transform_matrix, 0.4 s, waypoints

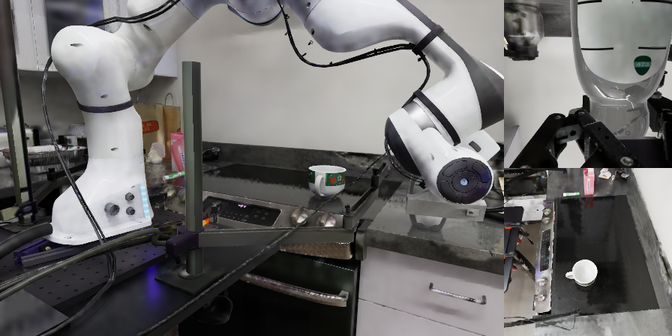R 441 -570 172, 98 18 -5, -18 98 0, 61. Camera -444 -625 295, 83 52 -19, 53 -85 0
matrix: -0.046 -0.185 0.982 0.441 -0.013 0.983 0.184 -0.570 -0.999 -0.004 -0.048 0.172; gripper: 0.061

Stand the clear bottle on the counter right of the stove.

matrix: -0.049 -0.184 0.982 0.442 -0.011 0.983 0.183 -0.569 -0.999 -0.002 -0.051 0.174; gripper: 0.021
